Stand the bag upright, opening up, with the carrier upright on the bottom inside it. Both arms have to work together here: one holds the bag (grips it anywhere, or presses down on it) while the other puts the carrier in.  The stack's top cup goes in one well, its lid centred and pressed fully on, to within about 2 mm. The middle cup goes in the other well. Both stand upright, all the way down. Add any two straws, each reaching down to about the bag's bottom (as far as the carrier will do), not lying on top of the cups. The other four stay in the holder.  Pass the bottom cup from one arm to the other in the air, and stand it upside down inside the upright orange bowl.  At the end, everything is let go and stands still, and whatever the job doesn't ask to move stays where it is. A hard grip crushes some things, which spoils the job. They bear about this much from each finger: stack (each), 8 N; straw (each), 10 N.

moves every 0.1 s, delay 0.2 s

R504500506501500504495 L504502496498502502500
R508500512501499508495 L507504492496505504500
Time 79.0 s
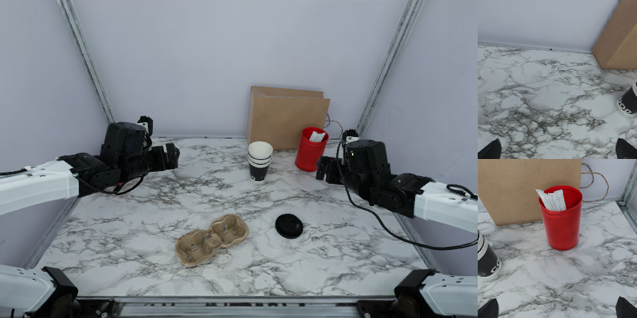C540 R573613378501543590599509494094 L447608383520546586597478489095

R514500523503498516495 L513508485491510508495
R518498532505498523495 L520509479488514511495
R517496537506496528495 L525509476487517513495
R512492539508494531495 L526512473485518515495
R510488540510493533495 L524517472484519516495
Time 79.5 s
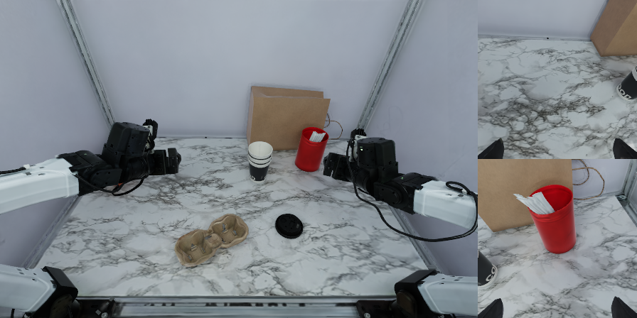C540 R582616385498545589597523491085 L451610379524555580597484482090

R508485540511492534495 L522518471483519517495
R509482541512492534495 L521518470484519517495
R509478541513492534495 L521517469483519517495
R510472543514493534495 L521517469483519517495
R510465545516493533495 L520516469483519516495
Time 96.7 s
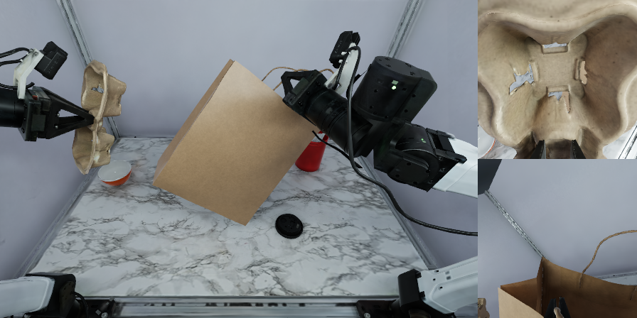C540 R519542356455488589569558543003 L432556345561550561571500430021

R470516488507504483498
R469515488507504483498
R470513488507504484498
R469512487507503484498
R469511487507503484498
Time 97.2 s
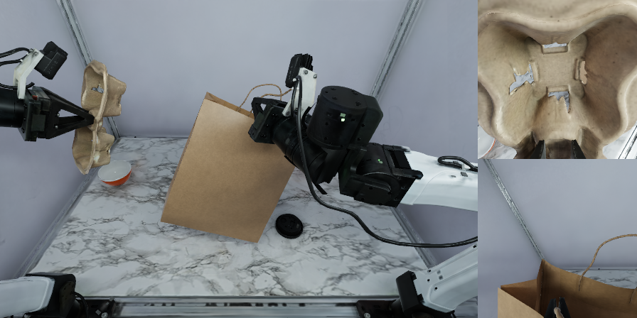C540 R505553350454495589582537544003 L432556345561550561571500430021

R471509488507503484498
R471510488506503485498
R474510490506503486498
R477508491505503487498
R481506493505502489498
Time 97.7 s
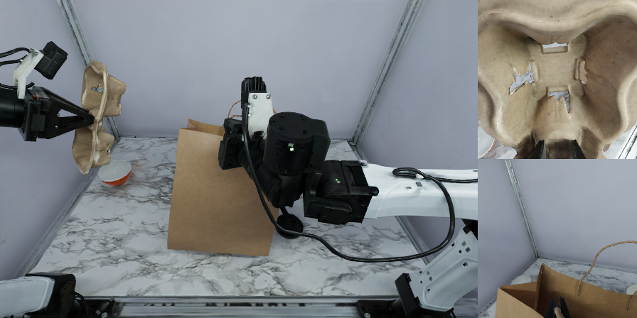C540 R492561345455499589588516545003 L432556345561550561571500430021

R485503494504502491498
R489502495503502493498
R490501496503502494498
R491502497502501494498
R491503497502501494498
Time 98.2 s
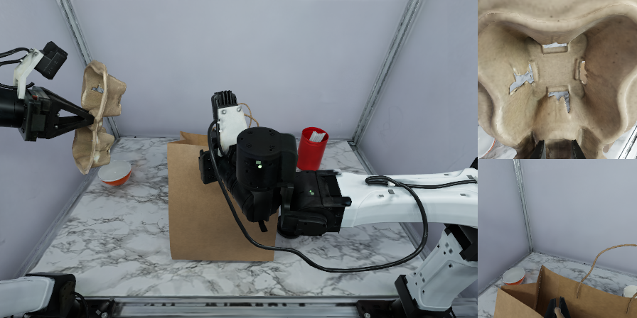C540 R486564343456500590590505544003 L432556345561550561571500430021

R492503497502501494498
R491503496502501494498
R492504497502500494498
R495502498501500495498
R497501499501500496498
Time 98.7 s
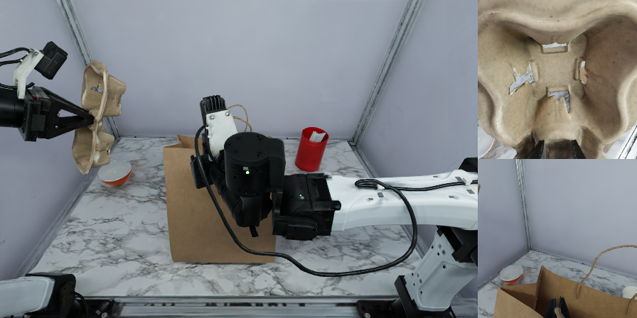C540 R483565342457501590590500543003 L432556345561550561571500430021

R498499499
R498499499
R498499499
hold
hold
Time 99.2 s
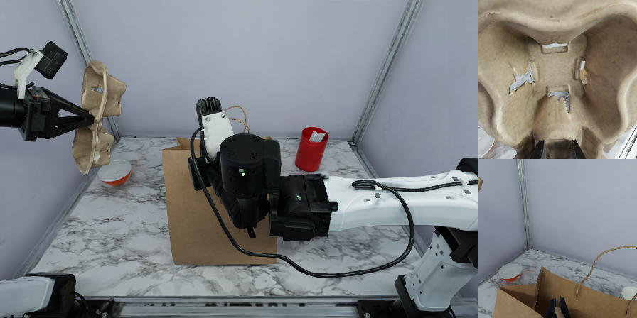C540 R483565341457501590590498543003 L432556345561550561571500430021

hold
hold
hold
hold
hold
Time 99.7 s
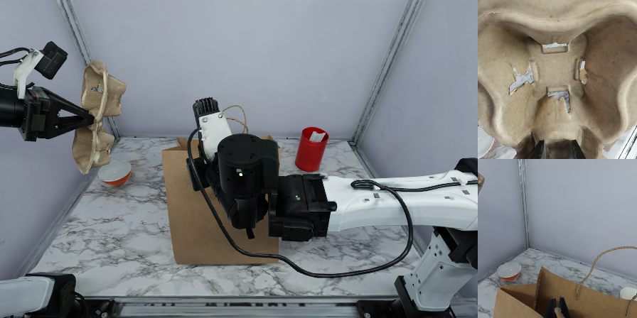C540 R482566341457502590590496543003 L432556345561550561571500430021

R500502499 L504497497500503499490
R500504497 L508494493501506499490
R500510495 L516487487502511497490
R500515494 L523482481502516495490
R501524496 L528479477502520494490
R501530499 L530480475501522494490
R502525497 L530481475501523494490
R503517494 L530482474501523493490
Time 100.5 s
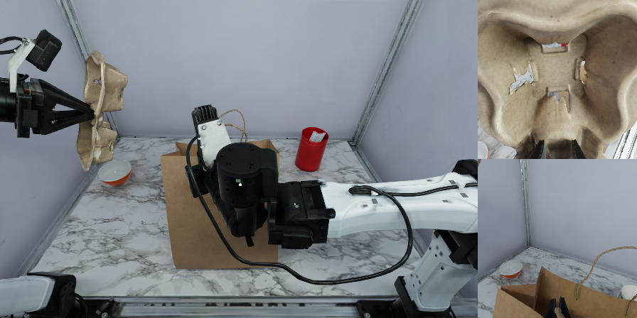C540 R482570339456502590590496544003 L438550340572544554559501420021

R502513483499500502498 L529482474501523493490
R502514473 L529481473501523493490
R503515467 L525482477501520494490
R504516465498500501498 L520485481500516495490
R506517467 L512492488499510497490
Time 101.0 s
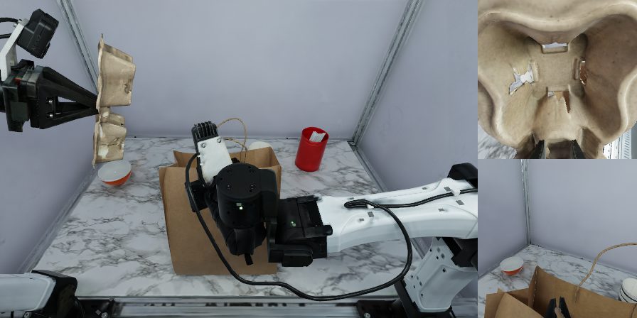C540 R482573332456501590590496544003 L448542331587537534536501407021

R507518469499502502498 L507495492499506498490
R507520470 L504498495499504499490
R507520471499503501498 L503499496499503499490
R505516482 L503499496499503499490
R504517485 L503499497
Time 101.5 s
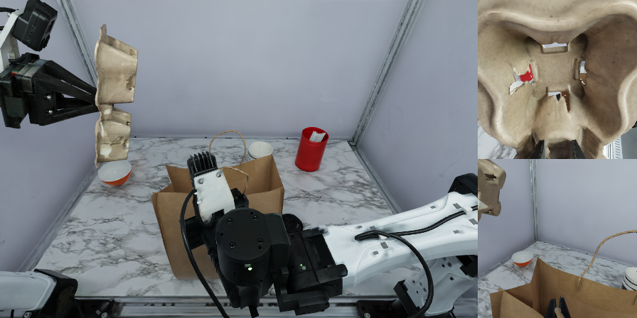C540 R482575317455500589589498545003 L451540329589535528530501404021

R504517488500503500498 L502499497
R504516488 L502500499
R503515487
R503515489
R503515491
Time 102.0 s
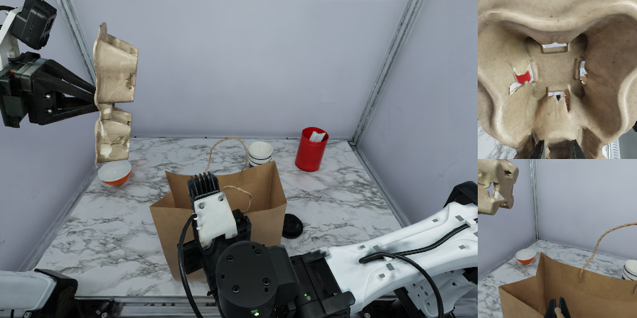C540 R483577311457500590590500543003 L451540328590534526527501404021

R503514492
R502514493
R502514495
R501513496
R501512496
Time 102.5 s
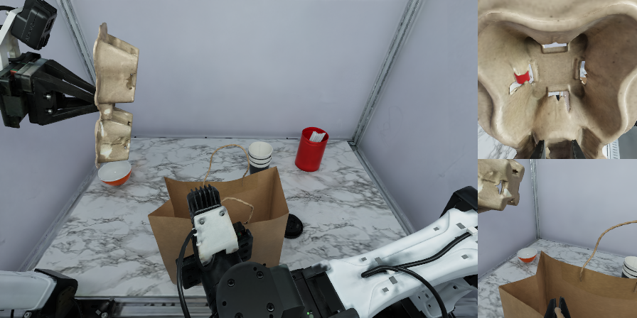C540 R483578307457500590590501543003 L451540328591534526527501404021

R501511497
R501511498
R501511500
R501511501
R500511501
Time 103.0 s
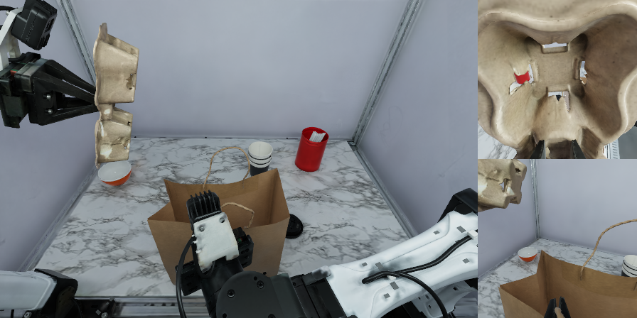C540 R483578306457500590590501543003 L451540328591534526527501404021

R500511501
R500510501
R500510501
R500510501
R500510501
R500509499 L510500497500501501490
R500509497 L520499495500503501490
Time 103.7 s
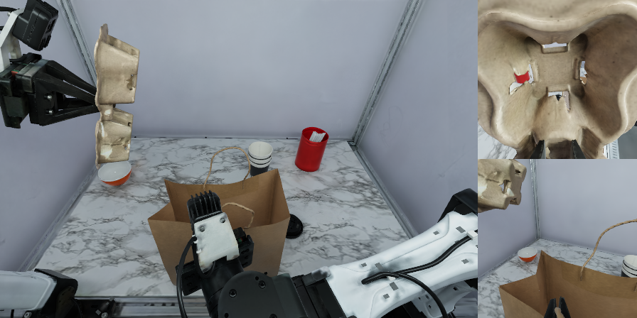C540 R483578306457499590590501543003 L452540328590534525527500404021

R500508496 L533498493501504501490
R500508496 L538495498502502500490
R500507497 L540493504503499499490
R500507498 L541491509503498498490
R500507498 L543491511503497498490
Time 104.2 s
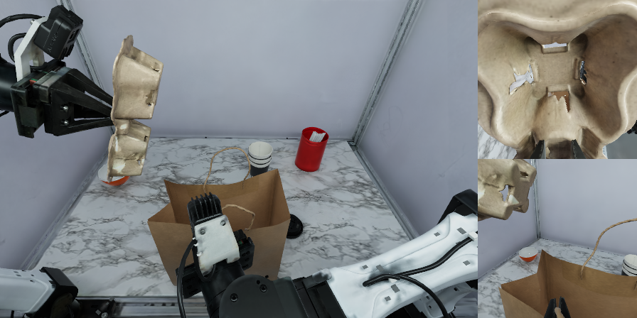C540 R484578305457499590590501543003 L463541320592537511512499401021

R500507499 L543491509503498498490
R500507499 L543487506504499497490
R500507500 L543482503505499495490
R500507500 L540479502505499494490
R500507500 L540477499506500493490
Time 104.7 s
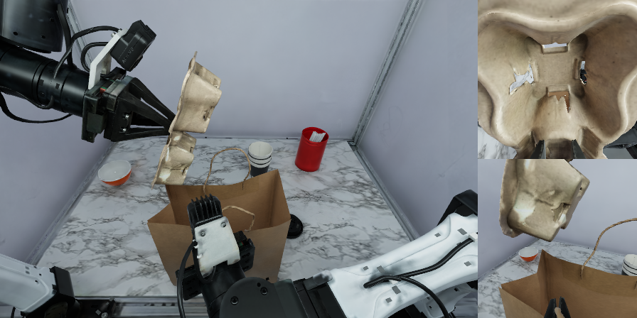C540 R484578304457499590590501543003 L482545320590543503504497400021

R500507500 L541477500505501493490
R500506500 L541479499504502493490
R500506501 L542485499504502495490
R500506501 L542490498505502495490
R500506501 L533490499505501495490
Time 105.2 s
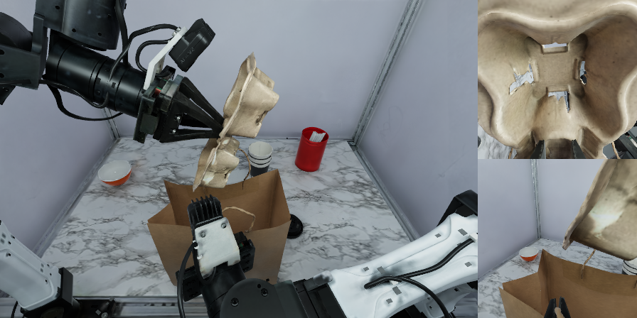C540 R484578304457499590590501543003 L499544316591542496496500400021

R500506501 L528500502506501497490
R500506501 L525505504507501498490
R500506501 L525511504509502499490
R500506501 L526519504509502500490
R500506501 L520528506508500502490
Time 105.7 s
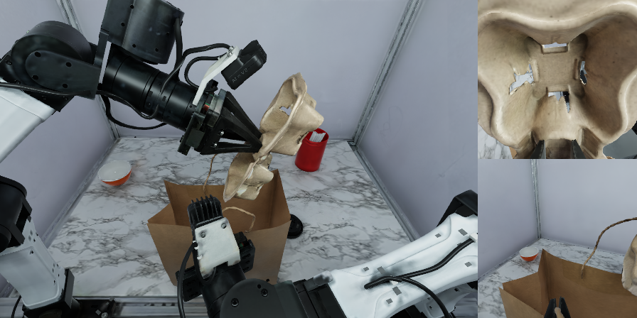C540 R484578304457499590590501543003 L510549314589545491490501401021

R500506501 L512531508507498503490
R500506501 L501529509507496503490
R500506501 L490520509508494501490
R500506501 L481512509509493500490
R500506501 L479509511510493500490
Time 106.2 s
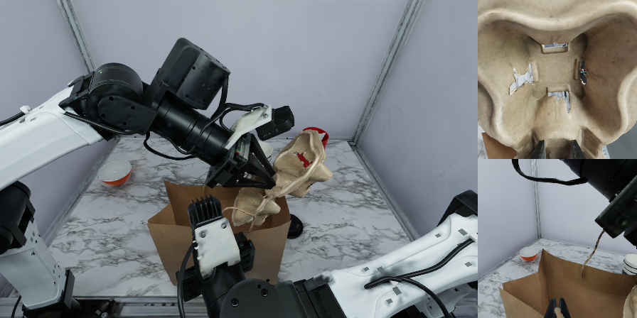C540 R484578304457499590590501543003 L515571315580560491489500401021

R500506501 L479511514510493502490
R500506501 L480518518510493505490
R500506501 L480523520510492509490
R500506501 L478525521510492511490
R500506501 L477527521509492514490
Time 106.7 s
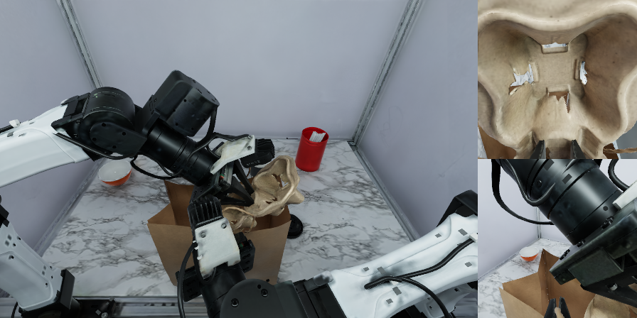C540 R484578304457499590590502543003 L507583316573568498493505400021

R500506501 L475531520508492516490
R500506502 L476533519506491517490
R499506502 L478538518505491519490
R500506501 L481542517503491520490
R500506502 L485547515501491522490
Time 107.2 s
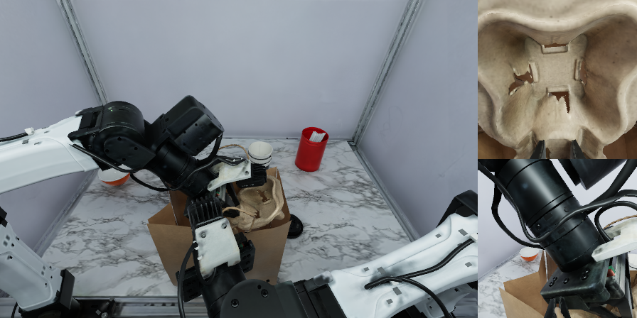C540 R484578304457499590590502543003 L499595319558581506498508400021

R500506502 L486550513500492523490
R499506502 L487552509499492523490
R499506502 L488537508500493517490
R499506501 L489533507501494516490
R499506501 L490532505502495515490
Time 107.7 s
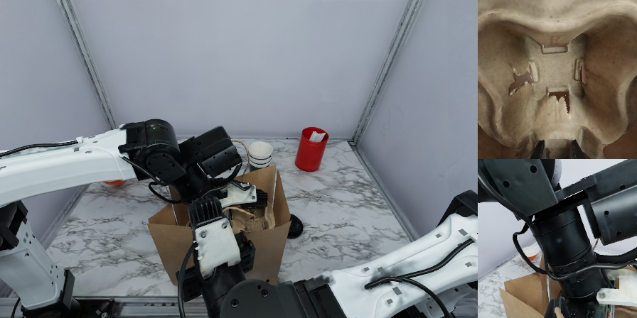C540 R484578304457499590590502543003 L496614322535594506501506400021

R499506501 L491540505502495518490
R499506501 L490546504502495520490
R499506502 L489548505502495519490
R500506502 L487547505503495518490
R500506502 L486545506503495516490
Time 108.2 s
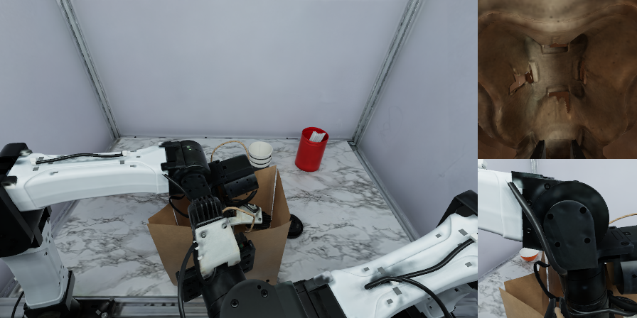C540 R484578304457499590590502543003 L495628321517598505501504400021

R500506502501501497498 L486541506504495514490
R500506502501501497498 L485533507504495511490
R500506502501501497498 L486528506503496510490
R501506502501501497498 L486524505502496509490
R501506502501501497498 L486523504502496509490
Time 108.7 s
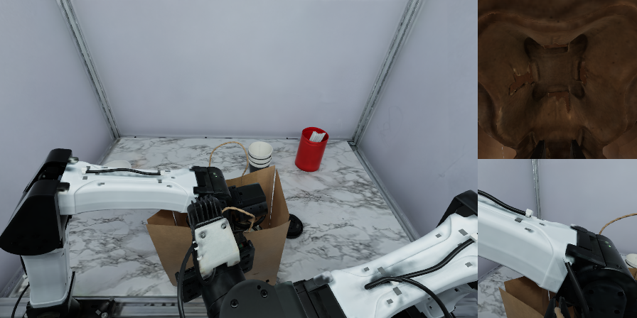C540 R483578304456499590590502544003 L495642322507600505503505400021

R501506502501501497498 L486519503502497508490
R501507502501501497498 L486515503501497507490
R501506503501502497498 L487513503501498507490
R501506502501502497498 L487514503500498507490
R501507502501502497498 L487514503500498507490
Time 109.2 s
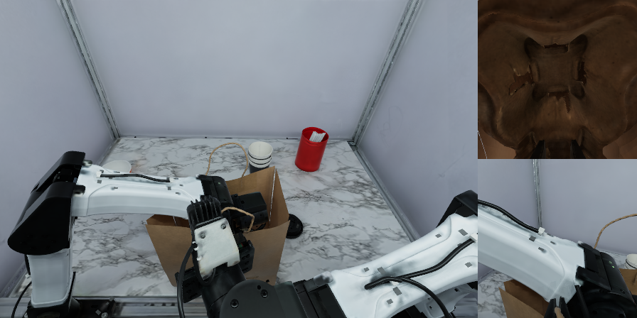C540 R483578304456499590590502544003 L494648322505600505504505400021

R501506502501502497498 L487515502500498506490
R501506502501502497498 L490513501499499504490
R501506502501501497498 L493509501500499503490
R501506502501501497498 L494507502
R501507502501501497498 L493507501499499503490
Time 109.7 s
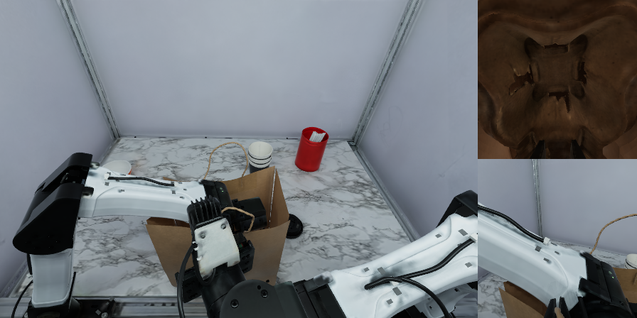C540 R483578304456499590590502544003 L492651322501600505505505400021

R501507502501501497498 L493507501499499503490
R501506502501501497498 L493507501499499503490
R501506502501501497498 L493506501499499503490
R501506502501501497498 L493506501499499503490
R501507502501501497498 L493506501499499503490
R501506502501501497498 L493506501499499503514
R501506502501501497498 L493506501499499503513
R501506502501501497498 L493506501499499503512
R501506502501501497498 L495504501
R501506502501501497498 L495504501
R501507502501501497498 L495504501
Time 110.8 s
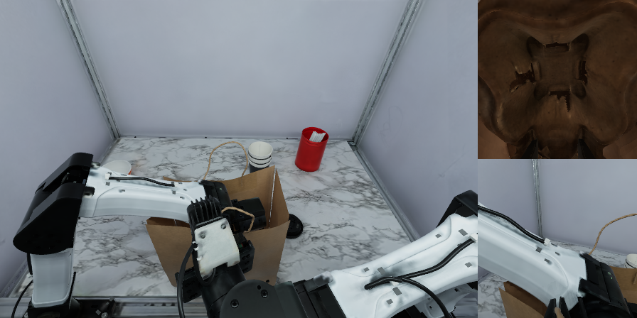C540 R483578304456499590590502544003 L492652322501600505506505400033

R501506502501501497498 L495504501
R501506502501501497498 L495504501
R501506502501501497498 L501496502503500502500
R501506502501501497498 L507489502505500502500
R501506502501501497498 L510474503506500499500
R501506502501501497498 L512459504506500496500
R501506502501501497498 L513442505505500491500
R501506502501501497498 L513429505504500487500
R501506502501501497498 L512420504504501482500
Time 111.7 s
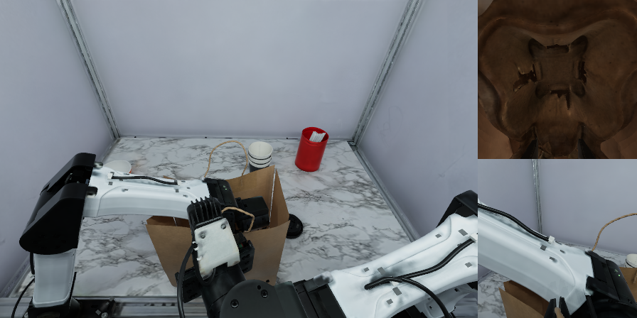C540 R483578304456499590590502544003 L494648322500600505505505400033

R501506502501501497498 L510414502505502478500
R501506502501501497498 L509412502504503475500
R500504502 L508430503504502479500
R498504501501500497498 L509432503504503478500
R498504501501500497498 L509433501504503477500
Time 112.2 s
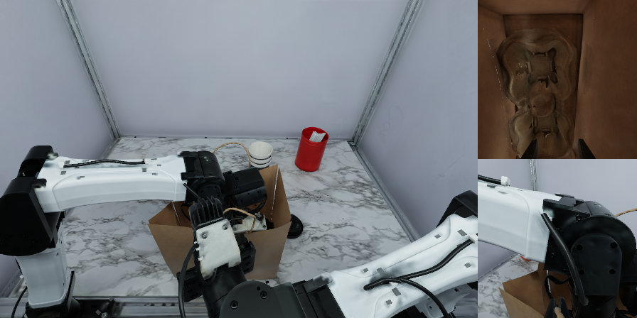C540 R484578304458499591590502542003 L496626322518598507505506400033

R498504501501499497498 L511424500504502472500
R498504501501499497498 L510412500504502468500
R498503501501499497498 L511425501505501472500
R498504501501499497498 L510425500504501473500
R498504501501499497498 L505428498503501475500
